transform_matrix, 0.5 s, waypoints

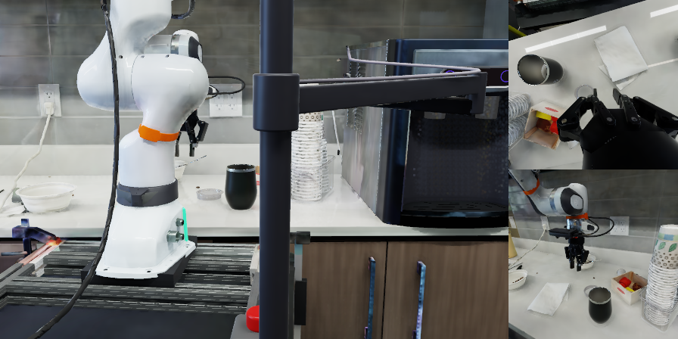R 435 27 137, -23 -2 -97, 13 99 -5, 39. Camera -933 -298 374, 98 9 -20, 9 -100 0
matrix: -0.964 0.133 -0.229 0.435 0.140 0.990 -0.016 0.027 0.225 -0.048 -0.973 0.137; gripper: 0.039

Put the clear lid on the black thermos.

matrix: -0.937 0.083 -0.339 0.493 0.078 0.997 0.028 -0.005 0.340 0.000 -0.940 0.080
